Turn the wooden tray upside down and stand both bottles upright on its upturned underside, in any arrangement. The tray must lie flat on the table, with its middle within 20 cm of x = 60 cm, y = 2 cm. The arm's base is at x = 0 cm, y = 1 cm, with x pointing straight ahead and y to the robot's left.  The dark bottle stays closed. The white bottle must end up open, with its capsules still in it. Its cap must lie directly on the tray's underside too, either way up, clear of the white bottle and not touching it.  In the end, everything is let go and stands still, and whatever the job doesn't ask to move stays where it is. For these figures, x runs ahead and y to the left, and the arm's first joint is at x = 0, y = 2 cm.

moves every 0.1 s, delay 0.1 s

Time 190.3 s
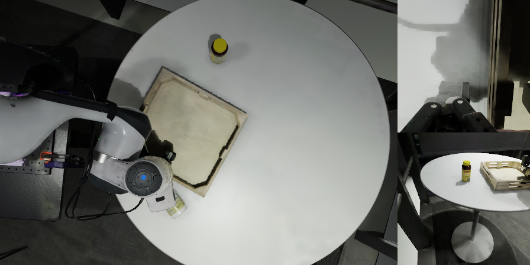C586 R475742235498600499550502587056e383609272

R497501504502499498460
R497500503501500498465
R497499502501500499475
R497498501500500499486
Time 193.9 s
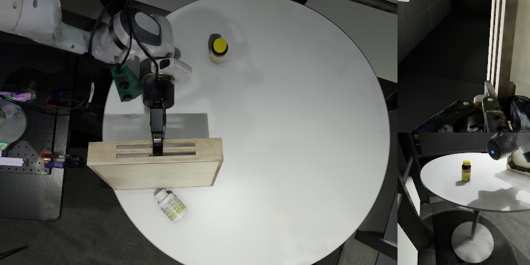C586 R479676248502471404494596471010e387617306

R512475510491497493490
R511474510492497493490
R511474509492498493490
R510480508494498494490
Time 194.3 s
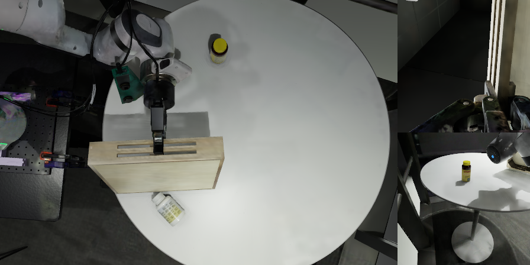C586 R480675249503468405495595468010e388619307

R507488505496499496490
R505496503497500498490
R502501501
R501503500
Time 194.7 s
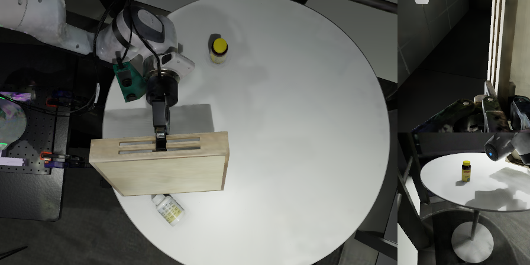C586 R482669251503463407501593463010e388619308

R500503499
hold
hold
hold
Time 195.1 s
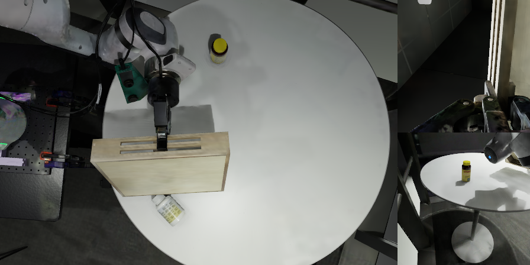C586 R482670251503462408500592462010e390621309

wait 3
R499509499
R499520499
R499525499
R499529499
R499528499
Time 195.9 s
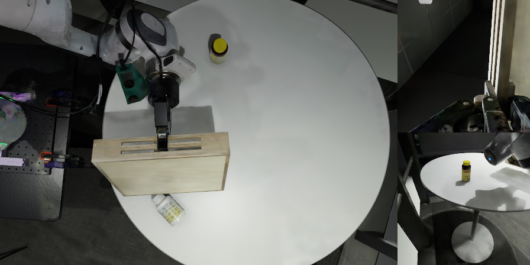C586 R482672251503461408500592461010e390621309

R499525500
R499522509509501499514
R499520519515501499510
R499521531523501500525
